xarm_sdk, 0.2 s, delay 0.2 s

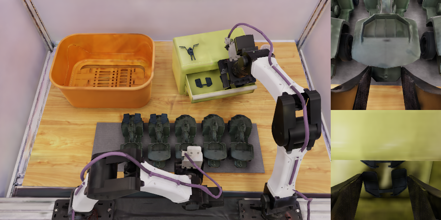R 449 -222 107, 46 10 -88, 21 -98 0, 64. L 151 -39 41, 91 1 -41, 1 -100 -2, 42. Camera -183 21 969, 51 2 -86, 1 -100 -1
right.set_servo_cartesian([449.1, -222.5, 107.3, 179.8, -28.1, 12.2])
right.set_gripper_position(642)
left.set_servo_cartesian([150.5, -38.7, 40.9, -177.8, -66.0, -1.4])
left.set_gripper_position(422)

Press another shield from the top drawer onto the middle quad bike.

right.set_servo_cartesian([453.4, -218.6, 169.1, 179.9, -27.6, 12.1])
right.set_gripper_position(501)
left.set_servo_cartesian([149.6, -40.5, 42.0, -179.1, -65.5, -0.3])
left.set_gripper_position(295)
